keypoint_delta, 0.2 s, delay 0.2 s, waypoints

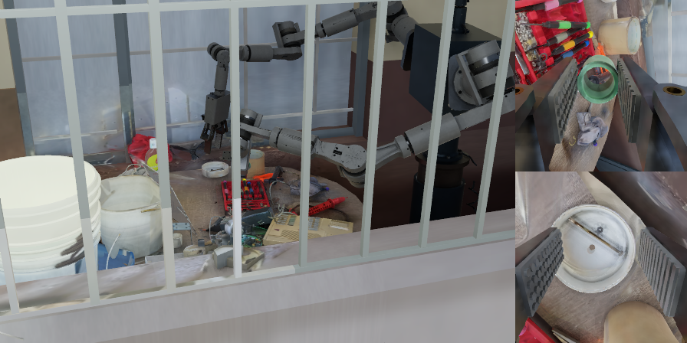R -155 779 2069, -14 99 9, 51 0 86, 51. L -41 710 1745, 2 52 86, 13 -85 51, 26. Camera 871, 0 39 92, 100 0 0

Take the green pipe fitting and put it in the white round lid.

R501501501501499503496499495 L490492458469492497480450528
